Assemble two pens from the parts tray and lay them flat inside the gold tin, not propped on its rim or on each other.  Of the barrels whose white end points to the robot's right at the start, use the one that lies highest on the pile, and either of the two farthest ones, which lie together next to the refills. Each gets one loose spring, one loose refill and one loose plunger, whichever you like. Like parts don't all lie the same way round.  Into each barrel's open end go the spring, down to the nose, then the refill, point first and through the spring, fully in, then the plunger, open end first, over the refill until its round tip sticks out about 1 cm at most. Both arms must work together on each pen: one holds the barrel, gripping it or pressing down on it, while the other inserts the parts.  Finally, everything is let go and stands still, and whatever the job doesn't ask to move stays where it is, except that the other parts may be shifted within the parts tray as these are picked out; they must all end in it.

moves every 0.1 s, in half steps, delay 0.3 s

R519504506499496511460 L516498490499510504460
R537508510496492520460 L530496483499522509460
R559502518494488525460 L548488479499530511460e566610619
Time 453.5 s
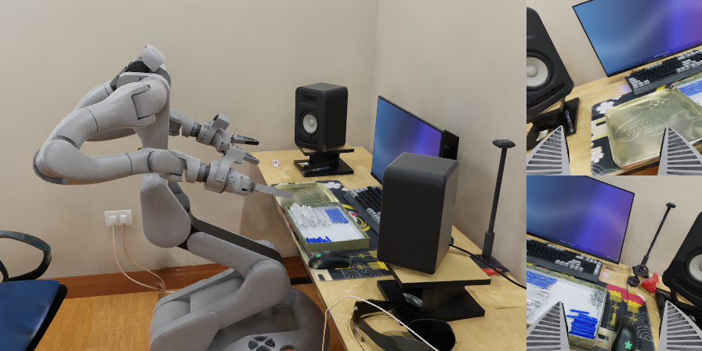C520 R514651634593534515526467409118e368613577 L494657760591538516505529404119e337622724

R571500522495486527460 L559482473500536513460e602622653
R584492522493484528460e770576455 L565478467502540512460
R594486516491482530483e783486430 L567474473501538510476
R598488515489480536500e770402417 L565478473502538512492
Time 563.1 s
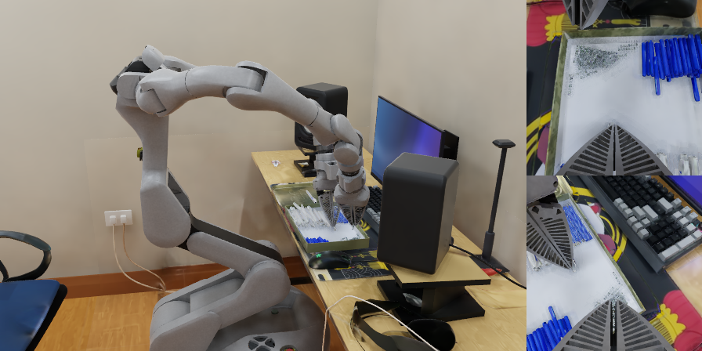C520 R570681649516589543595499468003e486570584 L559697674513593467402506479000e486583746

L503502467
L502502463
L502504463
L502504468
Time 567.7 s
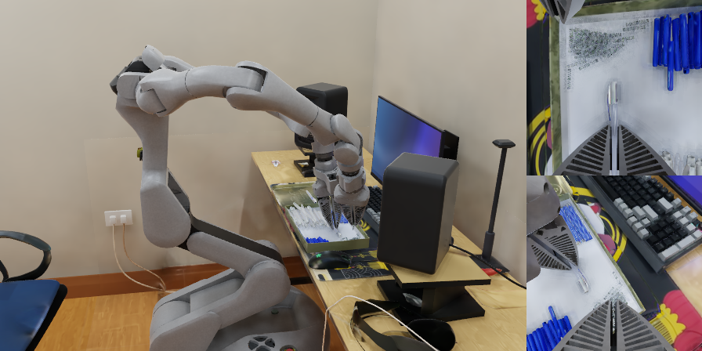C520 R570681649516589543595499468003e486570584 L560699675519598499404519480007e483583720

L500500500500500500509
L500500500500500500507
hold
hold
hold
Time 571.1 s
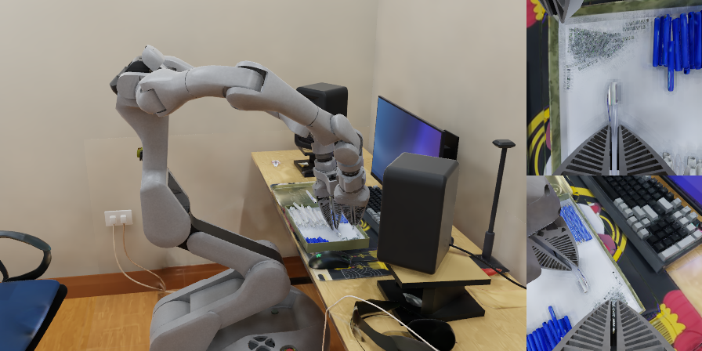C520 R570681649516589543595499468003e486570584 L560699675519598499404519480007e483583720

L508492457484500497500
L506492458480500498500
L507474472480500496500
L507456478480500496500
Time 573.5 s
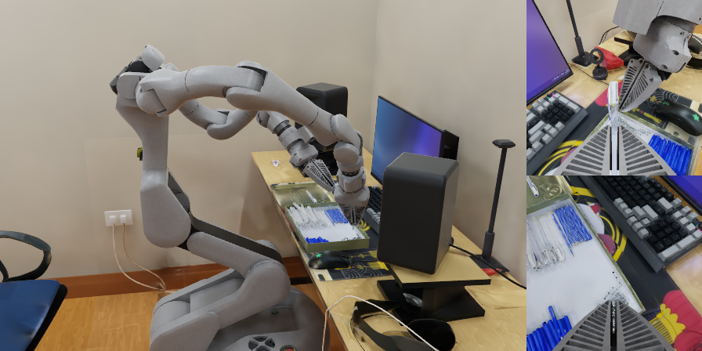C520 R569680650515588544595500468003e485570583 L553659670563558449435503424007e455628778

R477454544514506504500 L490492527481486494500
R473446552516506503500 L487496530478484493500
R475448555515506501500 L483500529479484495500
R473452558515506501500 L481500532479484495500
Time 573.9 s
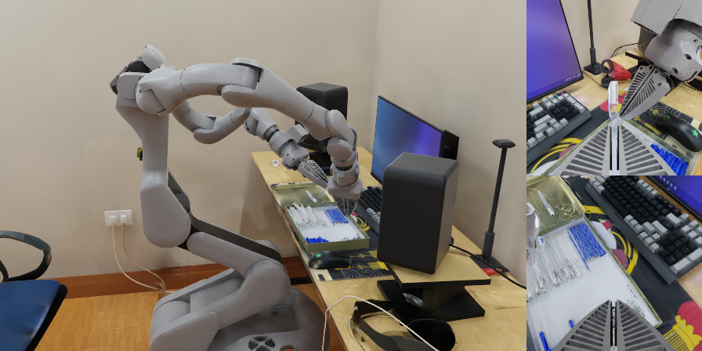C520 R563673657515585551594504466003e482568580 L551657676572547449444496417007e441634784

R472456560516506503500 L483500536479484495500
R473460562516506505500 L481502536479484495500
R473462564516506505500 L480502539479484495500
R473466562516506503500 L478504539479484495500
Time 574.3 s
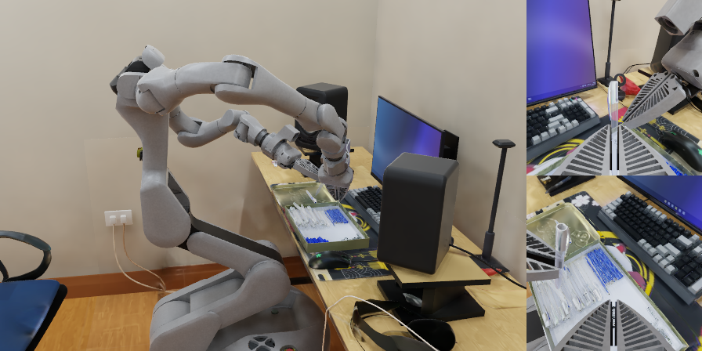C520 R558665668515579559592510463003e479566577 L549656683580536452454486413007e426639788

R472468565516506503500 L476506542478484493500
R472466567516506503500 L475508545478484493500
R473466569516506503500 L476512546479484495500
R483480542511502502500 L484510529489490498500
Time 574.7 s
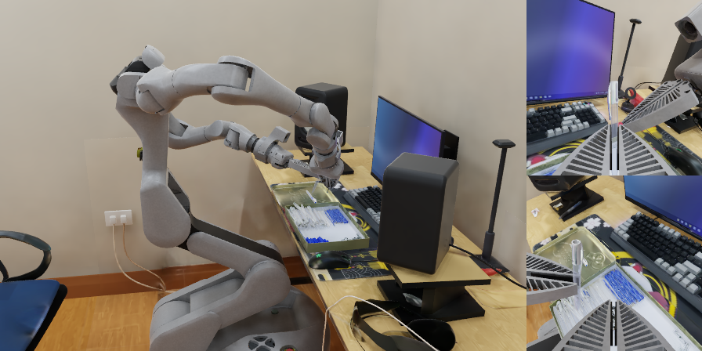C520 R552659681516573567590517460003e477567575 L545655692587524457463475411007e411641789

R483482542511502502500 L483510531489490498500
R477474557514504504500 L482504546483486493500
R470470567516504505500 L474512553478484493500e426510475
R470472567516506505500 L471516557479484495500e426510470
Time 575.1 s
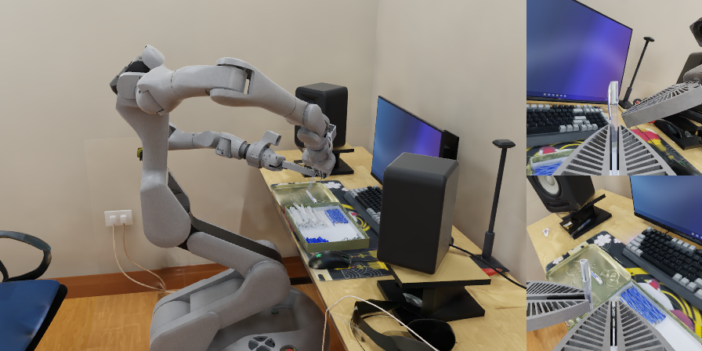C520 R548655690517567572589522459003e477568575 L542656700591517463470466411007e398642788

R470474567516506503500 L470520559479484495500
R470476565516504503500 L473518556481484494500
R480484541510502503500 L483512536488490496500
R485500535505502502500 L485508531490492497500
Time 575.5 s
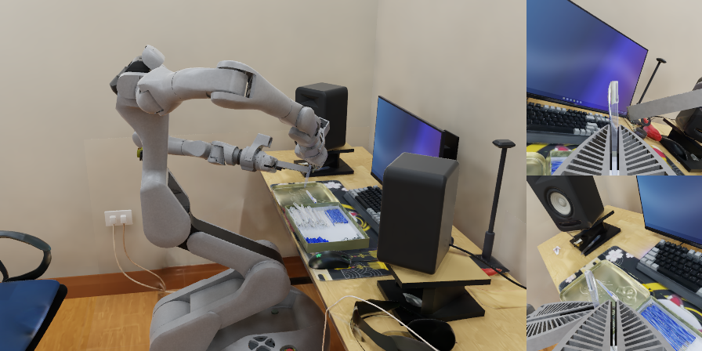C520 R542649703518560578587528458003e478570575 L536658711596507471477455414007e387643784

R487506541 L486504534490490495500
R483508542 L486508532488490496500
R485506535503500501500 L488506525490492497500
R486504528 L490506520493494498500
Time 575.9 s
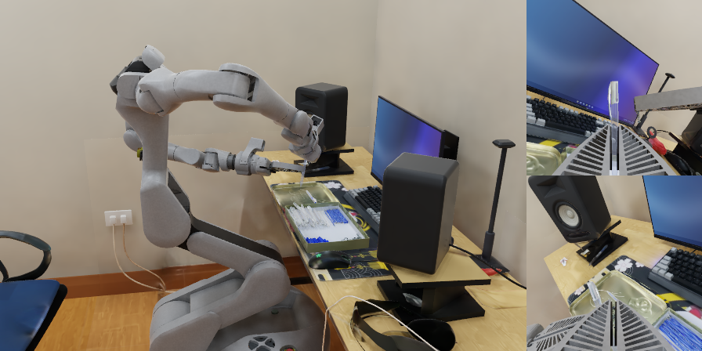C520 R539649711519556580585531458003e479571576 L533660719598502478482448416007e380643781

R491502522 L493504515495496498500
R494502519 L494502513495496498500
R495502516 L496500512
R494502515 L496500508
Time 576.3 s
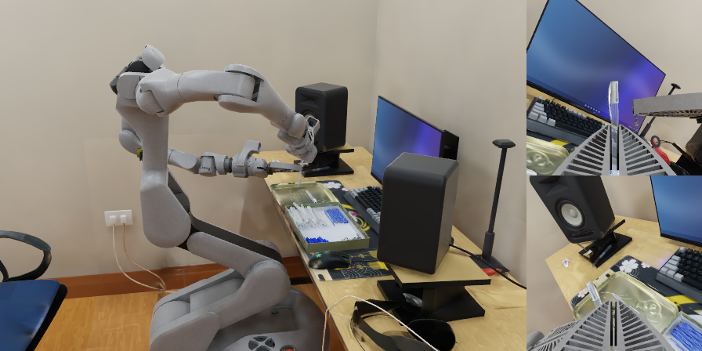C520 R537650716519556581585531458003e482572579 L531661723598499482485444418007e377643779

R496502514 L496500508497498499500
R496502512 L496502508e490504489
R496502512 L496502508497498499500
R498500511 L498504505
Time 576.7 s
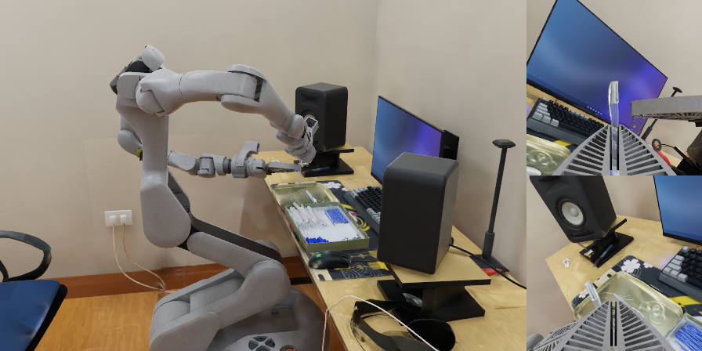C520 R536652718519556581585532458003e483573580 L530661724599498483486443419007e376644778

R497498510
R500496506
R500494506
R499494504
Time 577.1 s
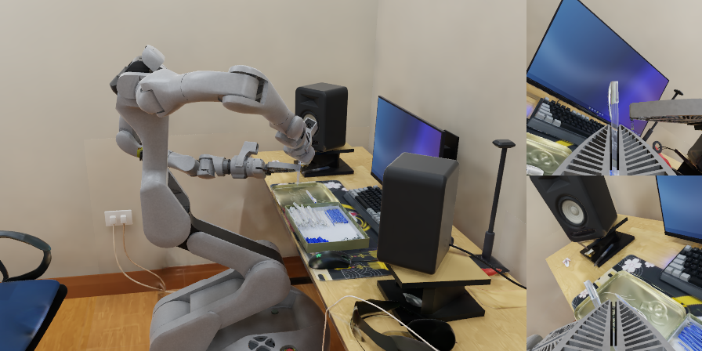C520 R536653719519556581585532458003e484573581 L530662725599498484486442420007e375644776

hold
hold
R508472529
R513446557503500501500
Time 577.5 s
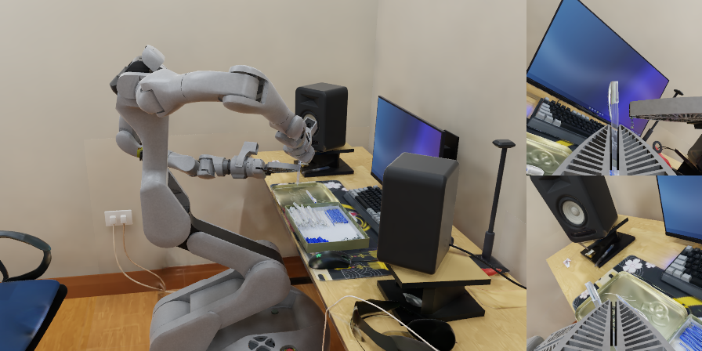C520 R536652719519556581585532459003e485572582 L529662725599498484486442420007e375644776

R508438571
R502440573
R487476543
R476512510
R482518498
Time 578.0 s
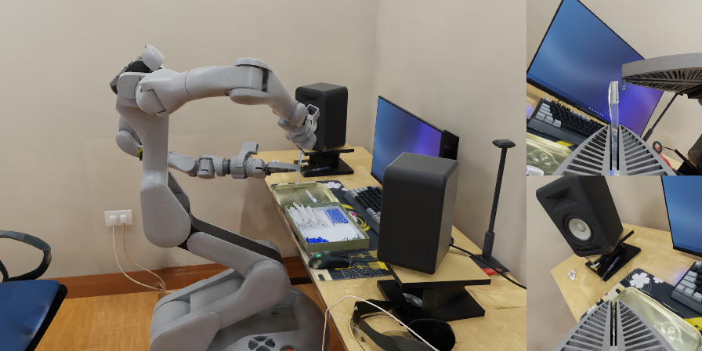C520 R538639733519554582585534459003e489569588 L529662725599498484486442420007e374644776

R494512494
R502508493
R502508495
R501506496
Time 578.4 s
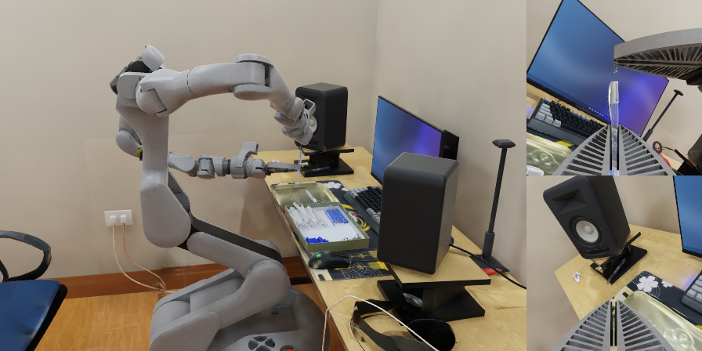C520 R535640735518554582585533459003e490568590 L529662725599498484486442420007e374644776

R501506496
R501504496
hold
hold
hold
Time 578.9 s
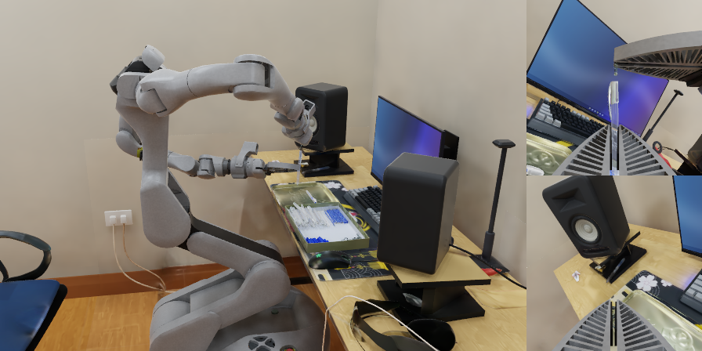C520 R535641735518555582585533459003e490568590 L529662725599498484486442420007e374644776

hold
R500502500
R500506500
R499508498
R499508496
R499506498
R501506497
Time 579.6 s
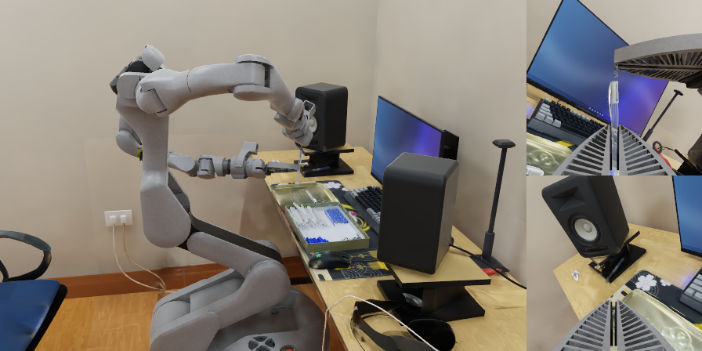C520 R535641734518555582585533459003e490568590 L529662725599498484486442420007e374644776

R501506497
R503506497
R497504499495488485500
R492502501491478469500
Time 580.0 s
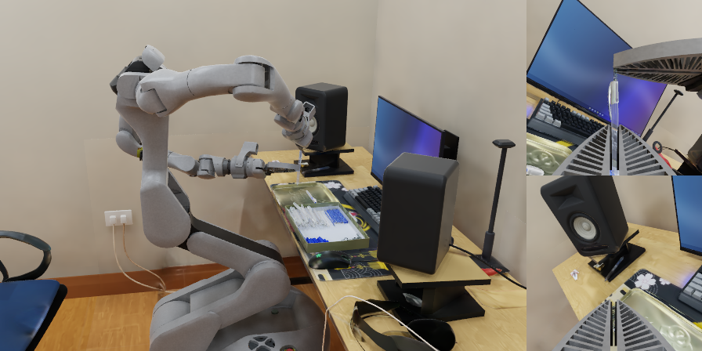C520 R535642734519555582585532459003e490568590 L529662725599498484486442420007e374644776

R491498503491474463500
R489498504492474465500
R491500503495478472500
R490500501497482478500
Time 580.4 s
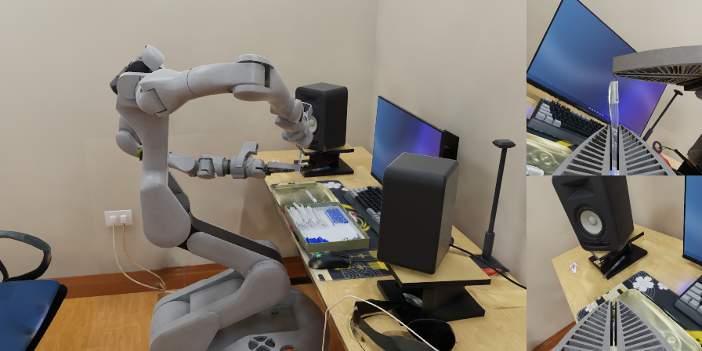C520 R534643733518555581594515469003e490567590 L529662725599498484486442420007e374644776

R494500502498490488500
R495496504
R497496503
R497498503
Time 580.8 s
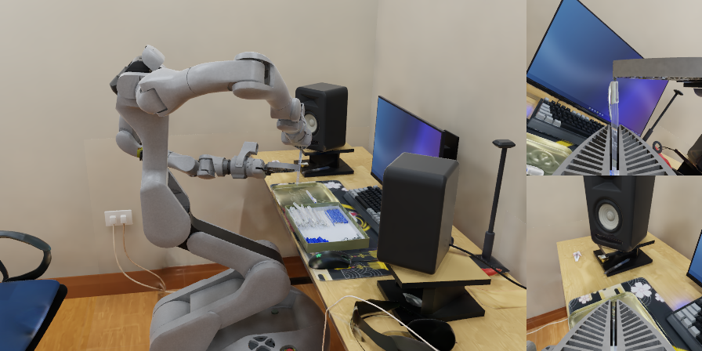C520 R532644733517555582598498480003e490566590 L529662725599498484486442420007e374644776

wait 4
R499502498
R498508494
R498508494500500500513
R499506496500502500513
R499504498500502500508
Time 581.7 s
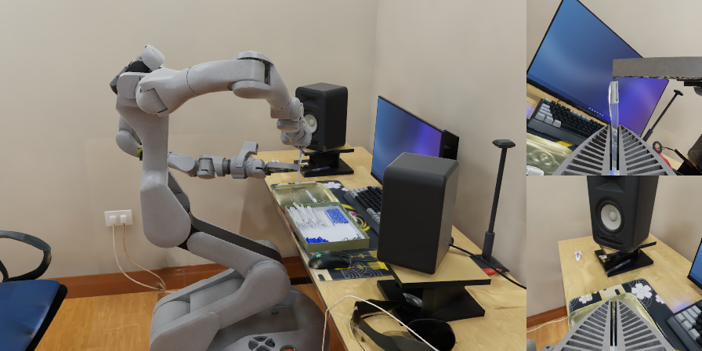C520 R532644733517555582598497481003e490566590 L529662725599498484486442420007e374644776

R503504497
R503504497
R503504497
R500482468500500500485
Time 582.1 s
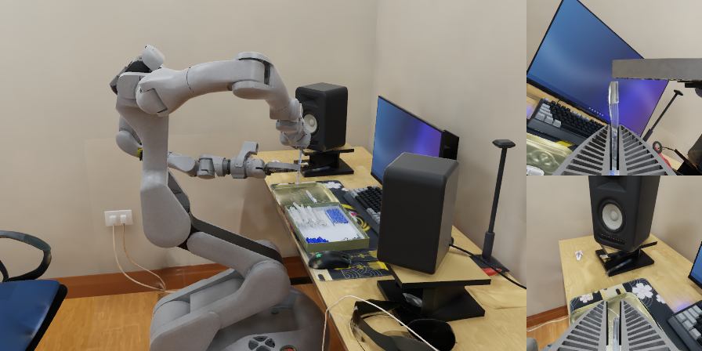C520 R531644733517555582598497481014e489566590 L529662725599498484486442420007e374644776

R495460442498500501485
R522502435477490500500
R546556438458480500500
R560590441447476499500
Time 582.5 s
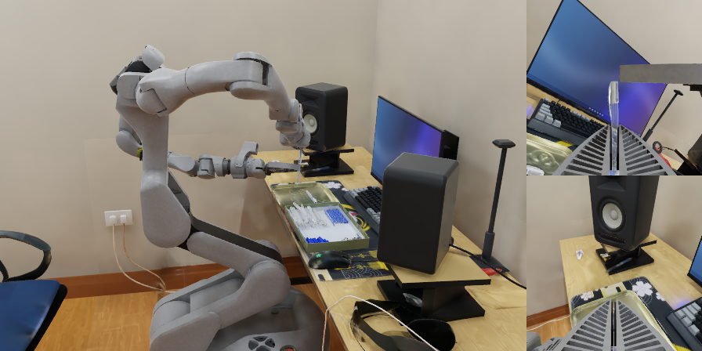C520 R530642728517556581598498481000e489564590 L529662725599498484486442420007e374644776

R559598446446476497500
R556602449446476497500
R553604450445476500500
R549606451446476502500
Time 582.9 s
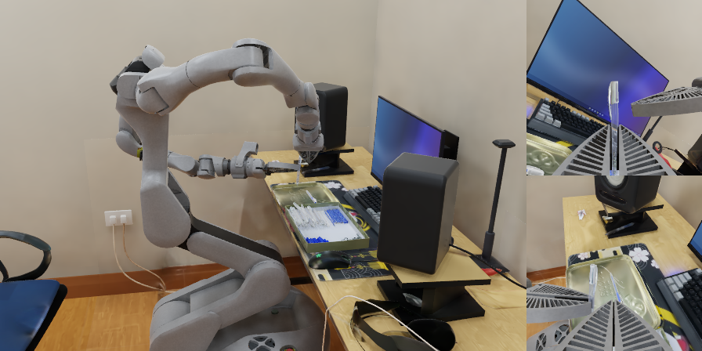C520 R541657715506579561600494498000e492559600 L529662725599498484486442420007e374644776

R544604455446474502500
R529606473465484502500
R514608491484492501500
R500588494494496502500
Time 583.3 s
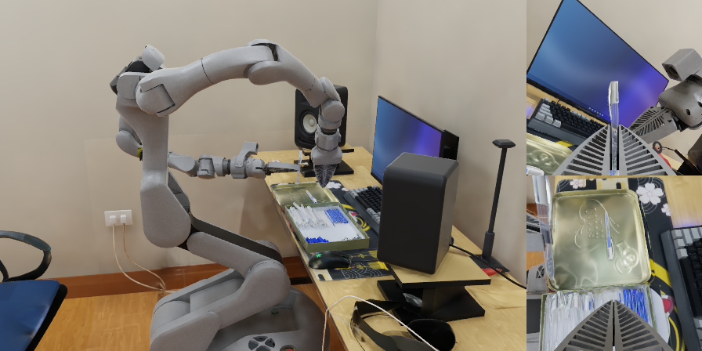C520 R553677704498596527598498517000e499564623 L529662725599498484486442420007e374644776

R492560503
R497528503
R498510501
hold
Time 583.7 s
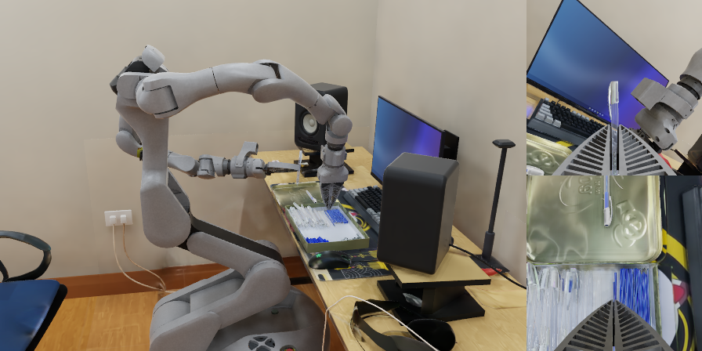C520 R555693703497598520598499521000e501576634 L529662725599498484486442420007e374644776

hold
R501510502
R500520500
R498520501
R499516503
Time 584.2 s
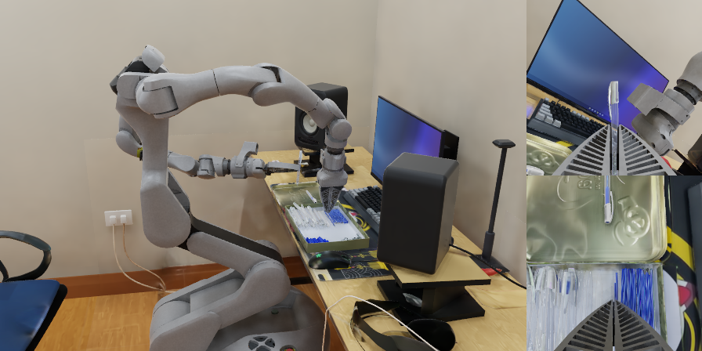C520 R555695703496598520598499521000e501579634 L529662725599498484486442420007e374644776

R501510502
R498508501
R500504494
R502502487
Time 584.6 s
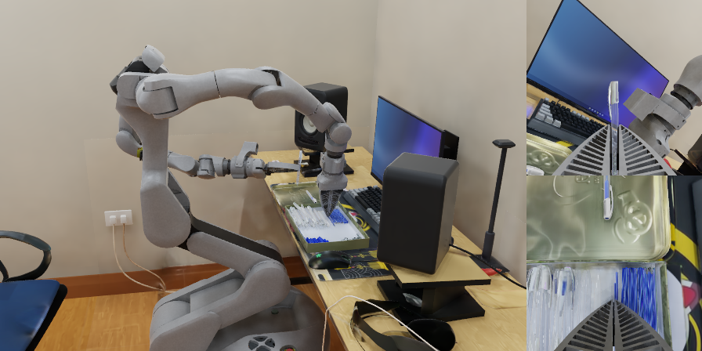C520 R555698703496598520598499521000e501581634 L529662725599498484486442420007e374644776

R504500475
R507502464
R510500456
R513500451
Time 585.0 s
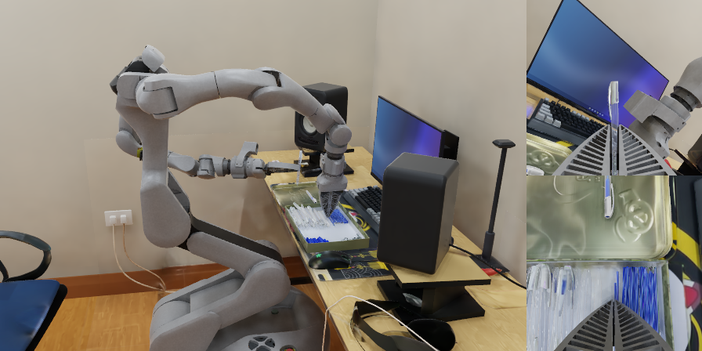C520 R555698702496598520598499521000e501580633 L529662725599498484486442420007e374644776

R512500449
R510500450
R508500457
R508502461
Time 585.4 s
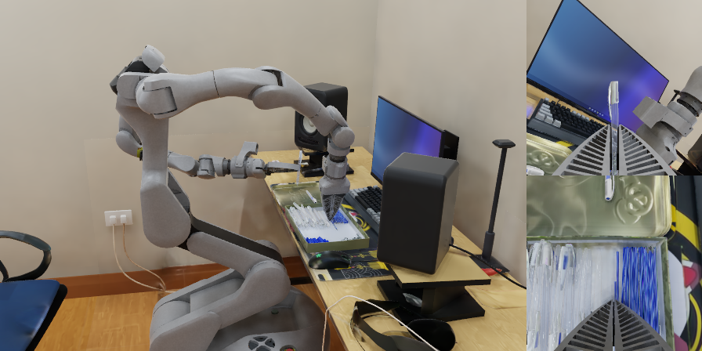C520 R556698694496598520598499522000e501579628 L529662725599498484486442420007e374644776

R507502470
R506500475
R505482479
R505462484
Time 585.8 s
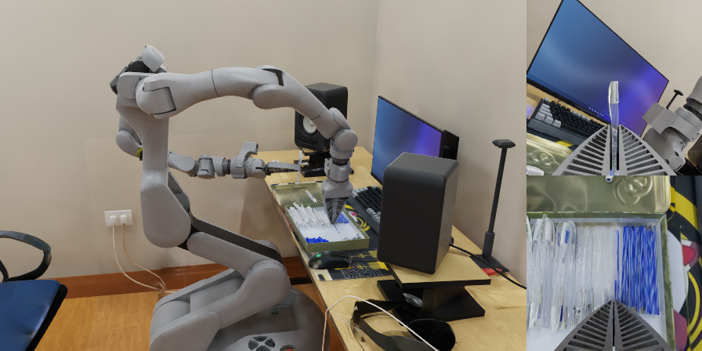C520 R557698688496598520598499521000e501577624 L529662725599498484486442420007e374644776

R508464480489502498524
R512478468477502495524
R510490467475500496517
R512494466477500495500
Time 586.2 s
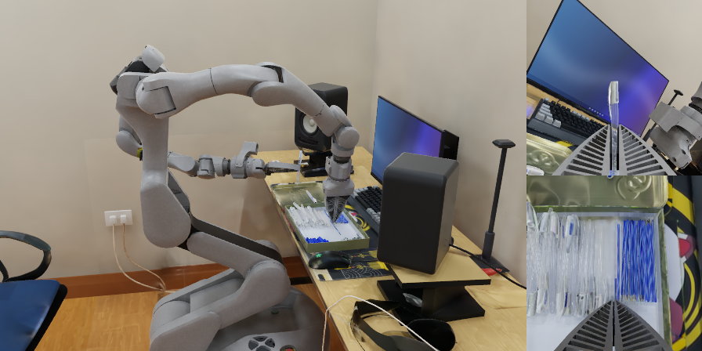C520 R558694684497598517598499521006e501574624 L529662725599498484486442420007e374644776

R509502478484502497500
R505508490490502497500
R500510494
R499504496
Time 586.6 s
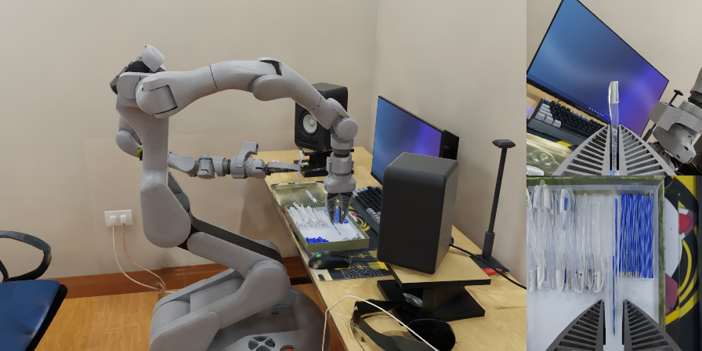C520 R560694678500600503598500521022e501572628 L529662725599498484486442420007e374644776

hold
hold
hold
R499512498498498501491
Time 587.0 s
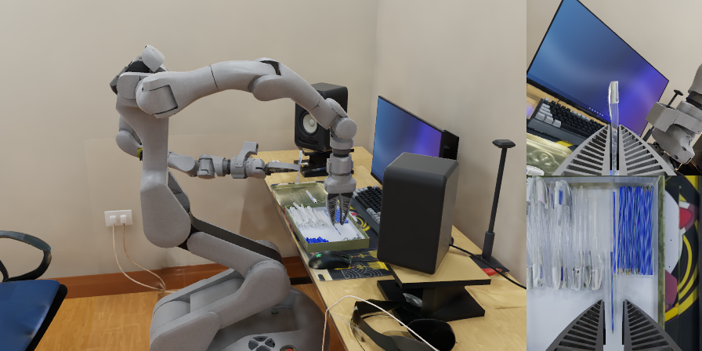C520 R560695678500600501598500520022e501573630 L529662725599498484486442420007e374644776

R499522498496496499491
R496520501498496501495
R497514503
R499510503
R499508503
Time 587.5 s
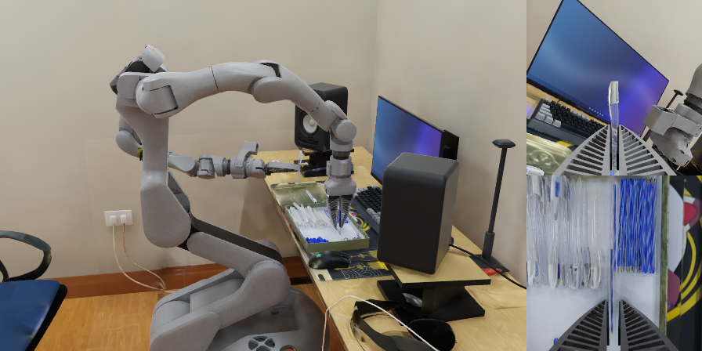C520 R560698677501600499598500522013e501575631 L529662725599498484486442420007e374644776

R501508502
R501506502
R499504503
R499504503
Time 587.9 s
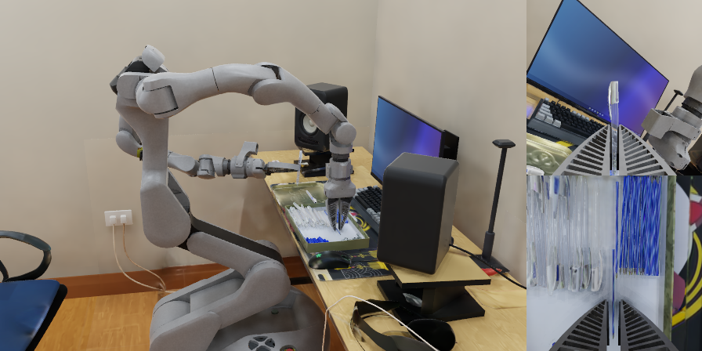C520 R560699677500600499598500522013e501576631 L529662725599498484486442420007e374644776

R499504503500500500493
R499506503500500500493
R501500502
R501498502500500500505
hold
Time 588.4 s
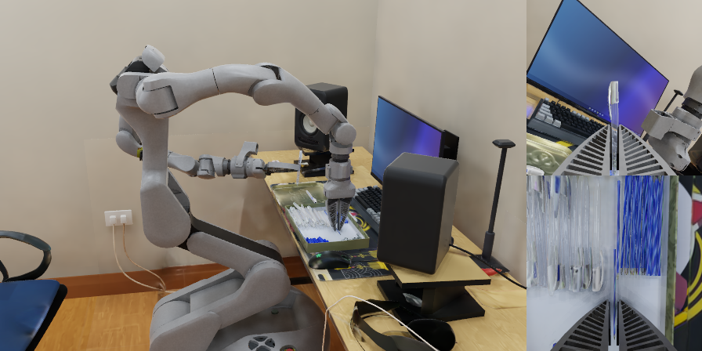C520 R560699677500600499598500522001e501576631 L529662725599498484486442420007e374644776

hold
hold
hold
R498494501504500501500
